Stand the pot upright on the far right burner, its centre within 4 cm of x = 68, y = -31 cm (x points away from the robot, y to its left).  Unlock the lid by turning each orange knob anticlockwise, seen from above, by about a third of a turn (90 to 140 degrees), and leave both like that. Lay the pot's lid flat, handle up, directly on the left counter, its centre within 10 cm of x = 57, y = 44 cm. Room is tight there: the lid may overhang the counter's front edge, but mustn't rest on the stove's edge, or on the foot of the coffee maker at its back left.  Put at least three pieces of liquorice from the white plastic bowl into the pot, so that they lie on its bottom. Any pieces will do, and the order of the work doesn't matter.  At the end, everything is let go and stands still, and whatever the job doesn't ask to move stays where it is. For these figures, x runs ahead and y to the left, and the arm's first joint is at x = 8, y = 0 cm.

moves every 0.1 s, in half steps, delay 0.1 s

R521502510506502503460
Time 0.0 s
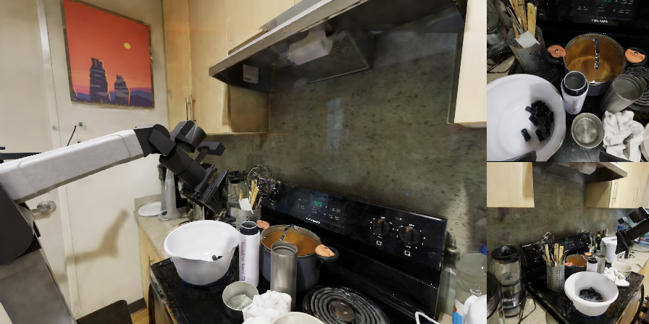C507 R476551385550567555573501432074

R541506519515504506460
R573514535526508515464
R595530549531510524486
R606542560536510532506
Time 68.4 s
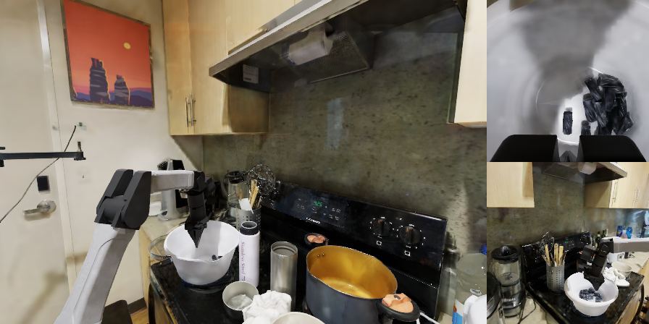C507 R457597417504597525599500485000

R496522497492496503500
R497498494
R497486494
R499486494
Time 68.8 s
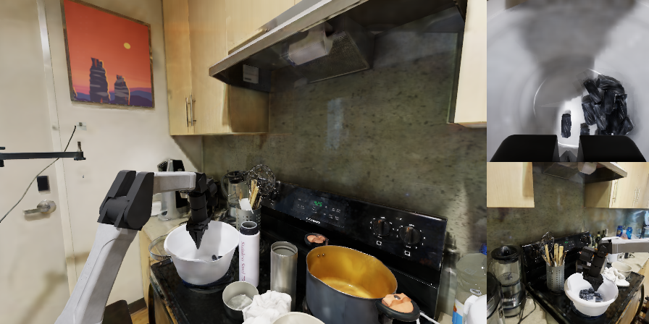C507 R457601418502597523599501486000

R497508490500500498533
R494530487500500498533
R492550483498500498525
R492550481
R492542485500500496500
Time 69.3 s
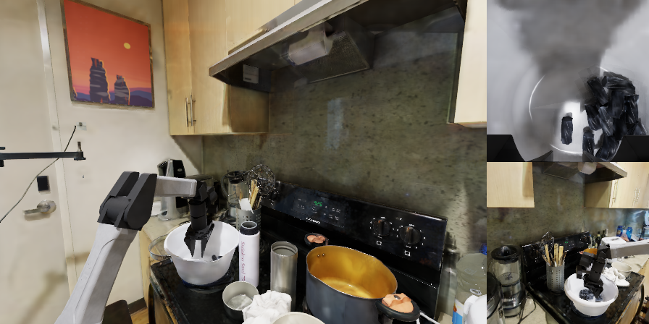C507 R457611416501598520599502486033

R493536489
R495522495
R498514496
R500510498
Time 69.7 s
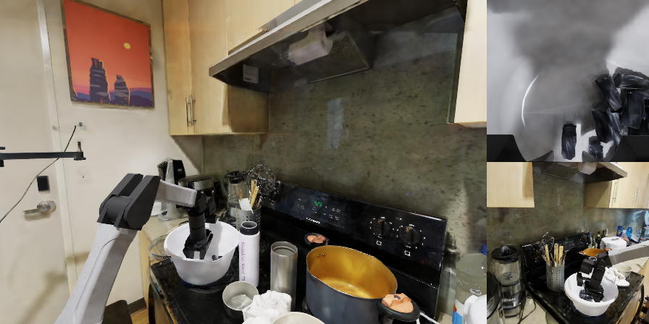C507 R456618415501598519599502486033

R500510500502500496500
R500514500
R500518500
R498516498
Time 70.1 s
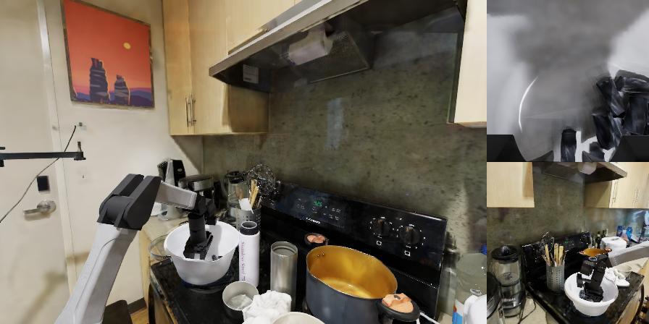C507 R456620416502598521599501486033

R497514494
R497512494
R497510494
R497510494
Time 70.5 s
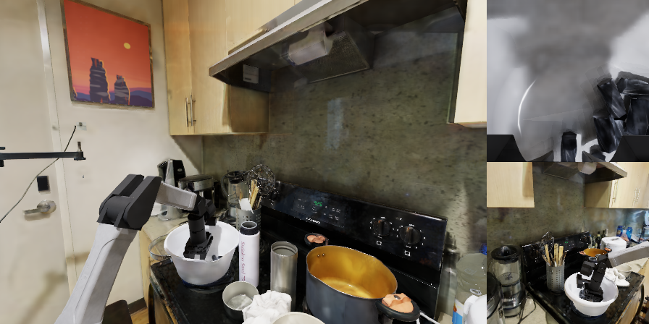C507 R456621416502598521599501487033

R498510496
R500508496
R500504496
R502502498
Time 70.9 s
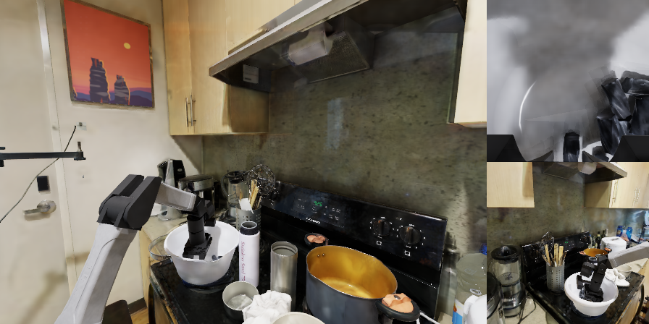C507 R455622416502598521599501487033

hold
hold
hold
hold
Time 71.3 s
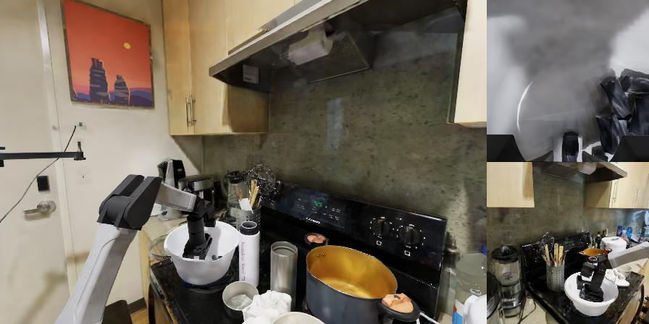C507 R455622415502598520599500487033

R502506504498502500500
R503512508
R503510508
R503502510
R503502510
R503502510
R503502510
R503502510
R503502510
R503502510
R505498509500500500467
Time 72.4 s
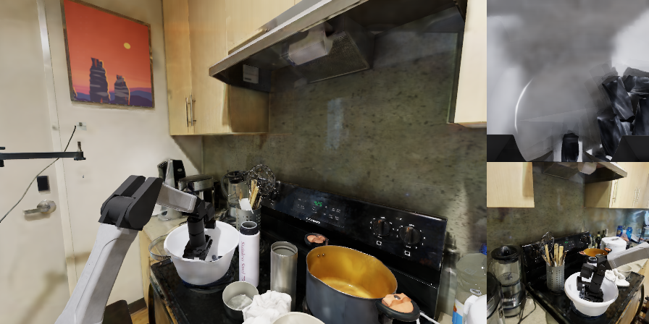C507 R455623415502598519599501486033

R505494509500500500467
R511494507500500498482
R513494506500500498488
R513494506500500498488
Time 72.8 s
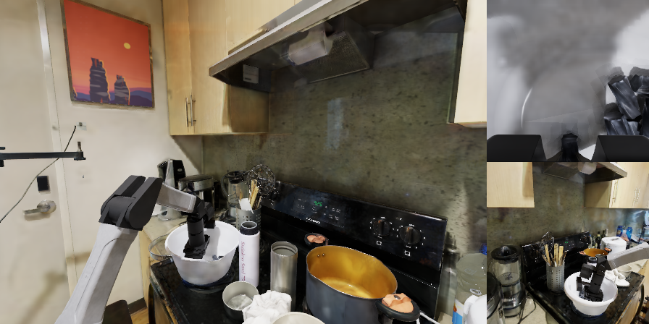C507 R454623415501598519599501487012

R513494506500500498488
R513466506
R513440506
R511406511
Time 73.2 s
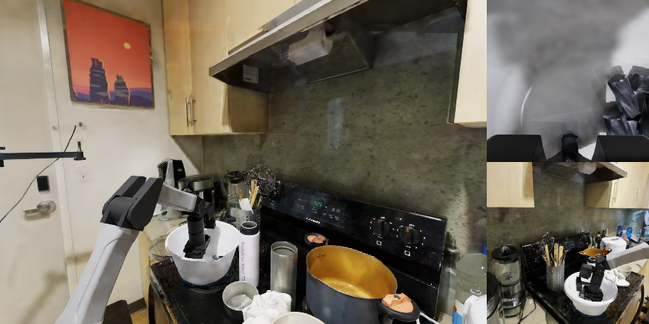C507 R454622415501599516599502487012

R514382514509500495490
R518368518517508494490
R522358517523514491490
R532348514537528487490
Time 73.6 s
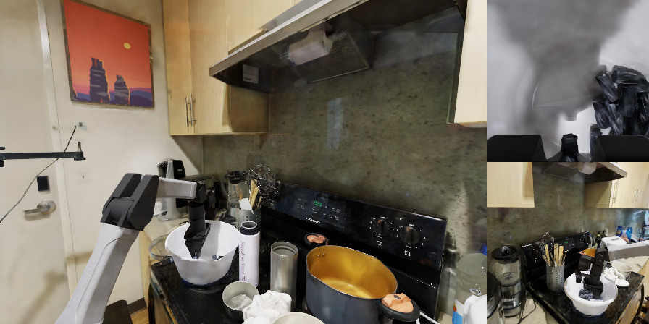C507 R455607416501599515599501485012

R544334511548542484490
R566334482552554482490
R584342462554562479490
R600376425544560481490
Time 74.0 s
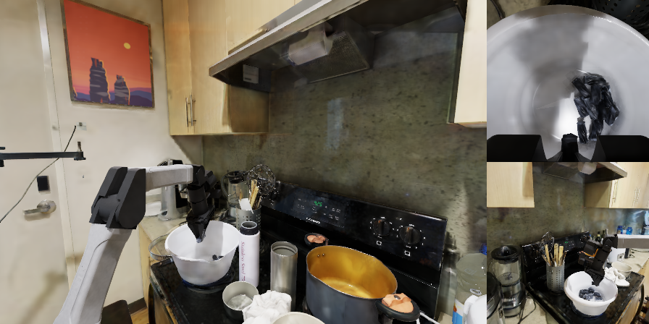C507 R462590417512594532595499468012

R604416391531556486490
R606450376521552489490
R606462374517548490490
R606464376517546488490
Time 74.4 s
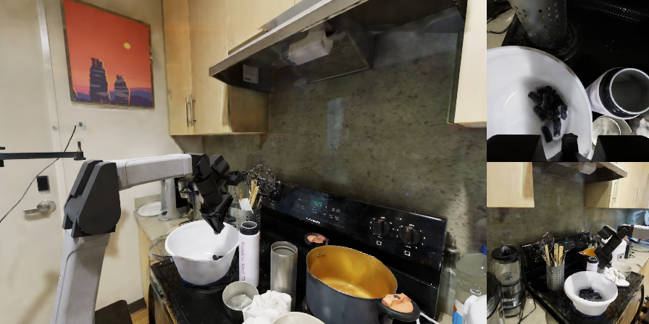C507 R483578400533585540578498438012

R607462382518544486490
R609466386518544484490
R610472392516544484490
R612478398514544484490
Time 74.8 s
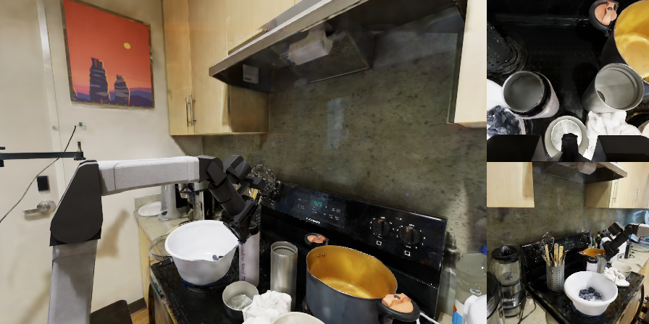C507 R501576384548580536561498421012

R615482403512544484490
R618496423510538487490
R622508441508532487490
R619504469510522485490
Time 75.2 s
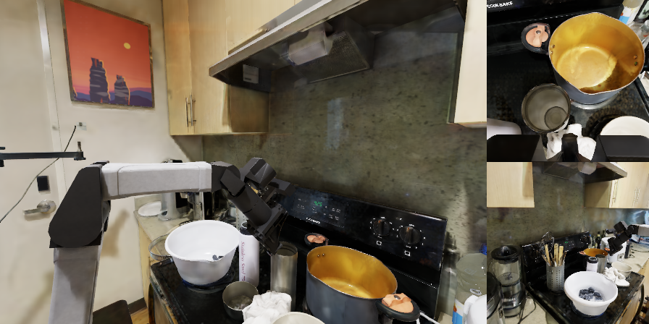C507 R524577369563573526540499408012

R615496484510514485490
R600490496510508485490
R591488501508504485490
R556484499507502489490
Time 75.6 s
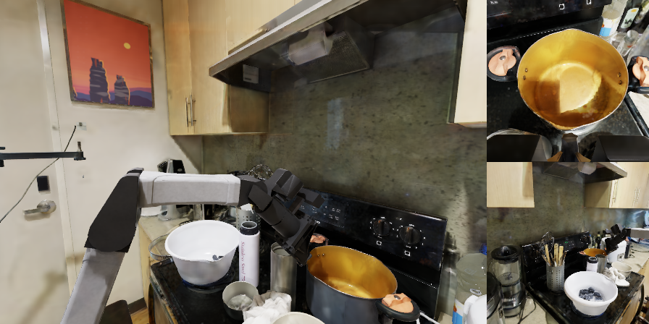C507 R541581368569568524534499406012

R532476496505500491490
R515470494505500491490
R513466494505500491490
R511468493505500493490
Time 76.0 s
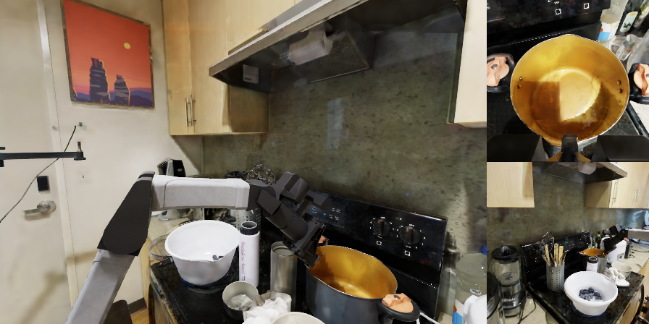C507 R544582369570568524534499406012

R509470493505500493490
R507474493503500494490
R502484496
R500486502
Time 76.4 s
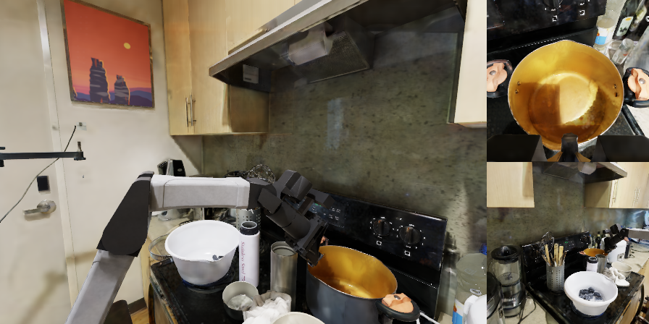C507 R545580368571566524533499406012

R500486502
R500486502
R500486500
R500488500
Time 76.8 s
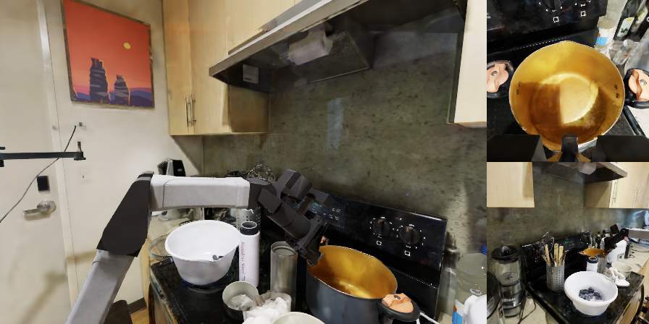C507 R545580368571566525533500406012

R500490498
R498492498
R498492498
R498492498
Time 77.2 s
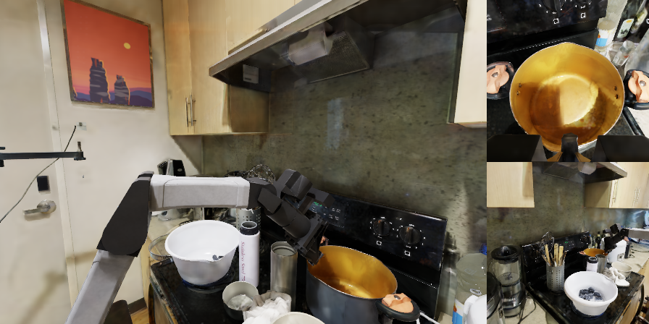C507 R546580368571565525533500406012

R498494498
R498494498
R498496498
hold
hold
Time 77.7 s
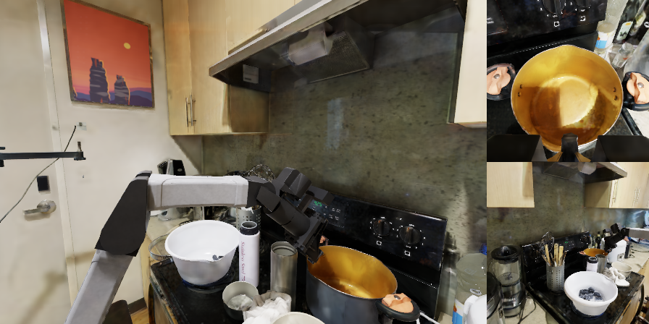C507 R545578368572565525534500406012

R500504500
R500504500
R500504500
R521512504500504500490
R543520507502508498490
R568534512502514496490
R582564514500518500490
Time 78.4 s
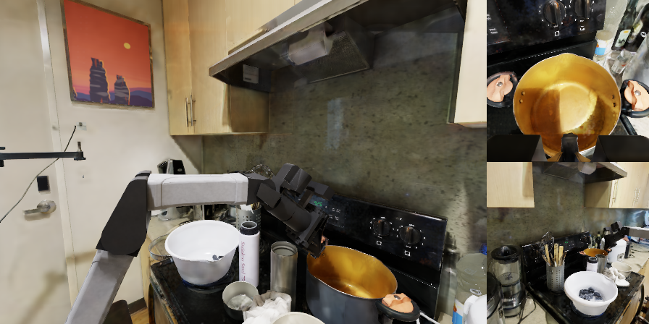C507 R549574369575561526533500406012

R586588512498522504490
R586592512500524504490
R586584512500524502490
R584576512502524500490
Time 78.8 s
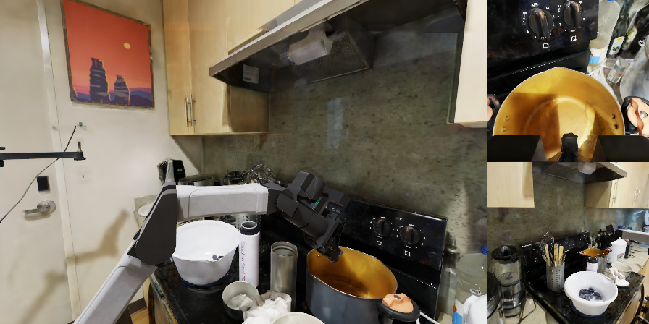C507 R562581372579558521526499403012

R576586511500522502490
R564604510501520506490
R547626508499514512490
R535640506498512516490
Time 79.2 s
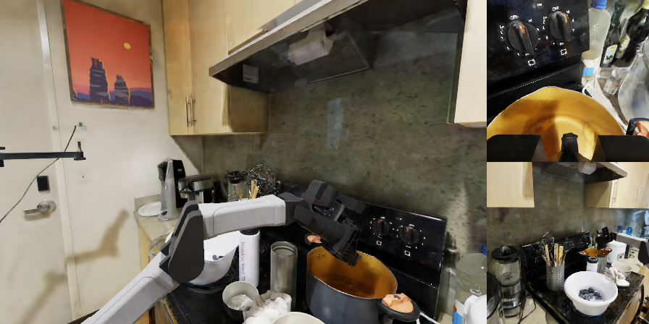C507 R576587374583553515518500402012

R527644505498508516490
R522642501498508516490
R520628500498506514490
R518614500497506510490
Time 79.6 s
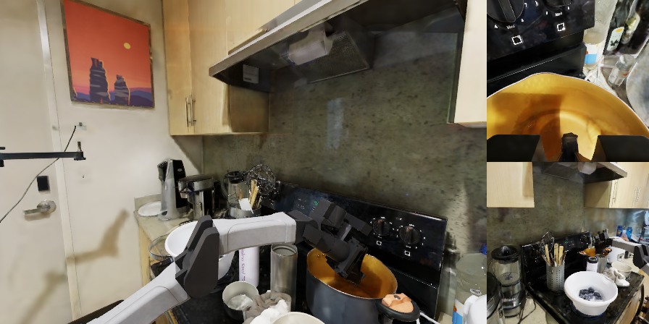C507 R579603375580558513517500401012

R514602498499506508490
R512596497499506508490
R503590496497506510490
R499592494498506514490
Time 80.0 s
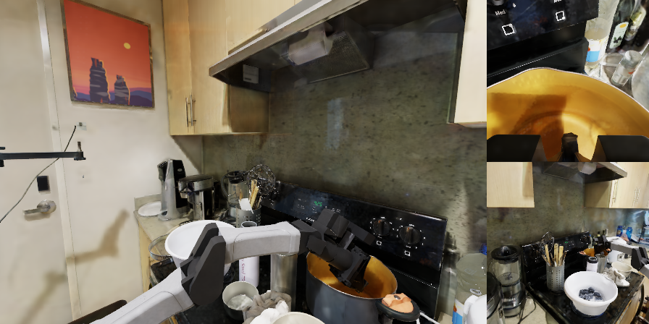C507 R582607375581557513516500401012

R497584494497506512518
R497570494499506510518
R493540493499506508516
R485520492499506508500
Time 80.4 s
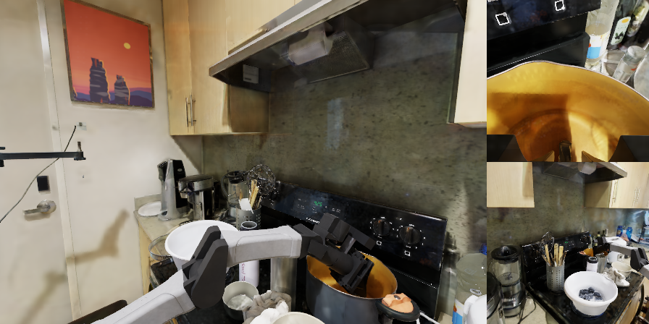C507 R582609376581557513516500401030

R477488491499504506500
R469452490
R465398490502504496500
R467358494503504488500
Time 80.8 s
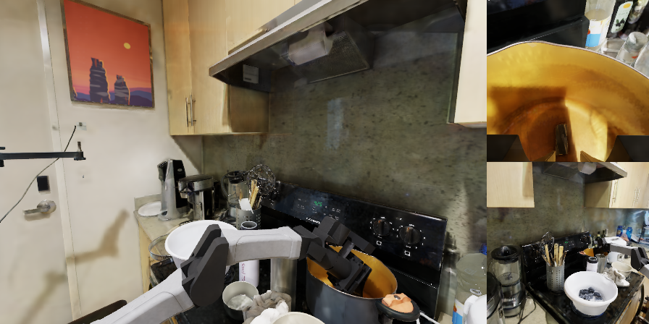C507 R578609374578561512516499401029

R457352495503502488500
R449370496501500492500
R422406491498494504500
R402432488497488512500
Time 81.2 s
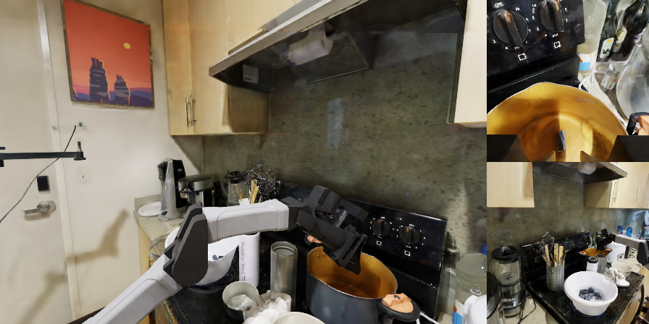C507 R574587372583555512515500401029

R382448488496480517500
R374448491496474517500
R367450498494468519500
R364454504494466517500
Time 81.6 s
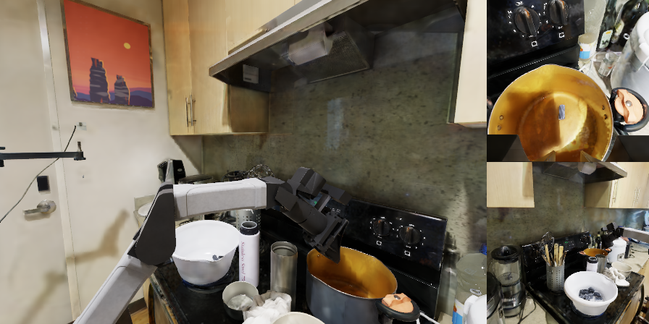C507 R553575367575564517523499403029

R355472520494460517500
R347488531494458519500
R337504550492452519500
R334512560492450519500
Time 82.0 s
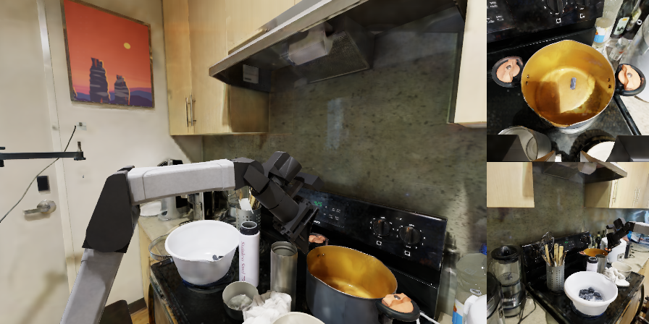C507 R530569368566570527539499408029

R335518568490450517500
R339518572488450518500
R347522583488450518500
R354524590486450516500
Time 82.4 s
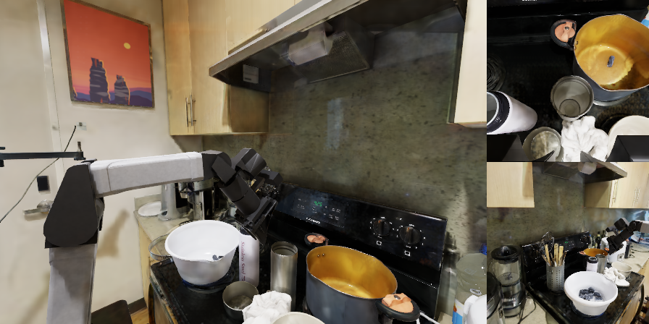C507 R508570377553577537558499419029

R363528599484452516500
R367530603484452516500
R376530604482454514500
R388532608481454512500
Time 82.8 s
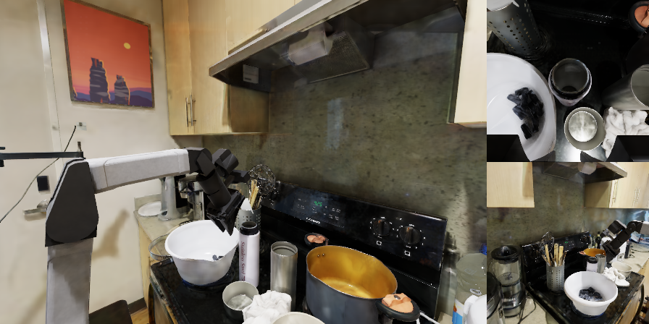C507 R481572395533584543580499440029

R407558596473454513500
R421580578467454514500
R446604549463456513500
R463614531461456511500
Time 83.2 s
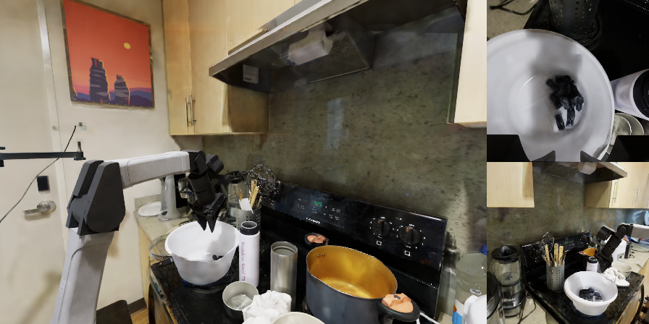C507 R469580407518591538591499459029

R477618513461456511500
R484622504459456511500
R486610502465460508500
R486600500467462508500
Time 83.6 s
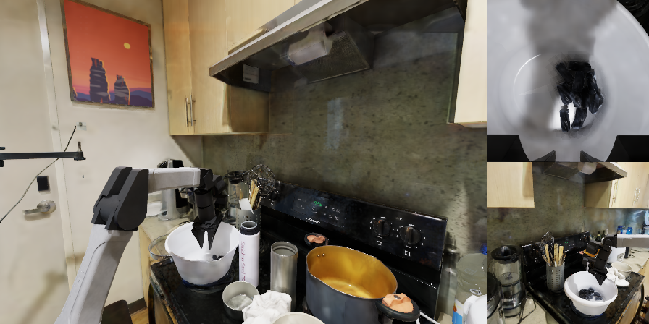C507 R466600409505598519598499479029

R488566499478472505500
R490540499486482504500
R490520499492488501500
R488516499494492503500
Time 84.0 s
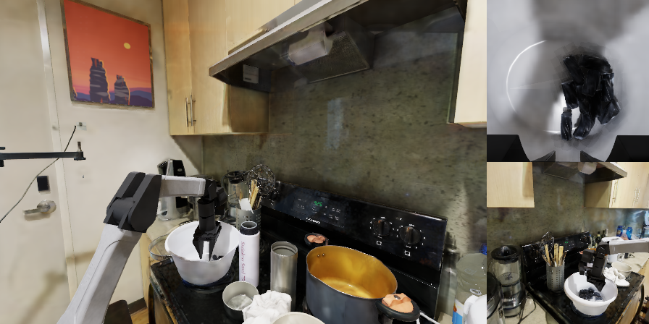C507 R466606409502599513599500488029

R488516499494492503500
R488516499492494503500
R490516499492494503500
R492514501
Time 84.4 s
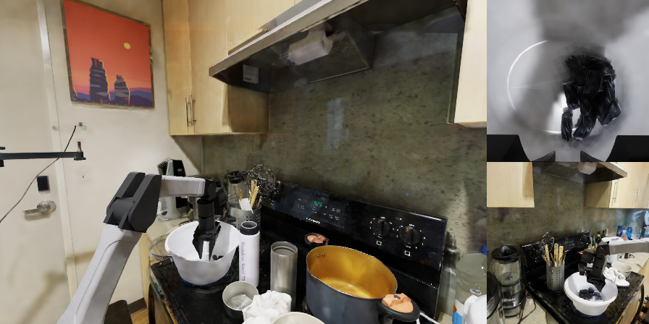C507 R465606409501599512599500490029

R498506502
hold
hold
hold
